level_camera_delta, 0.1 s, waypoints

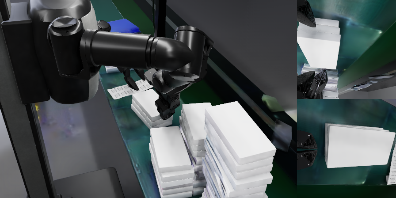R 74 843 1095, 4 86 51, 84 -30 46, 0. L -33 822 1298, 57 53 -62, 33 -84 -42, 90. Camera 926, 0 57 82, 100 0 0

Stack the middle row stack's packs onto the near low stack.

R501508500500500500500 L501508499500500500499
